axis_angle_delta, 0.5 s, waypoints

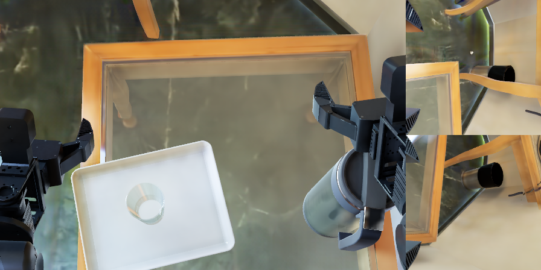R 456 -233 314, 80 10 -59, 10 -99 -2, 94. L 467 230 195, 80 -12 -59, -14 -99 1, 94. Camera 145 8 1096, 29 -2 -96, -7 -100 0

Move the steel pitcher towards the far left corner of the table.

right position: -15.0 -1.3 4.4; rotation: -0.06 0.49 -0.87 19.9
